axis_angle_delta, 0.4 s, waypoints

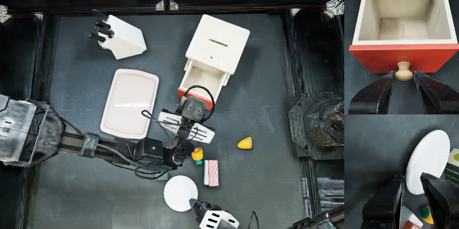R -217 -74 19, 33 57 -75, 36 66 66, 18. L 63 -72 60, 76 -32 -56, -39 -92 -1, 24. Camera -98 -3 701, 21 -1 -98, -2 -100 1

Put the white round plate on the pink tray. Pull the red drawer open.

right position: 0.0 0.0 0.0; rotation: -0.75 0.58 -0.33 0.5; gripper: 1.8
left position: -0.6 0.2 0.1; rotation: 0.26 0.51 -0.82 0.8; gripper: 0.9
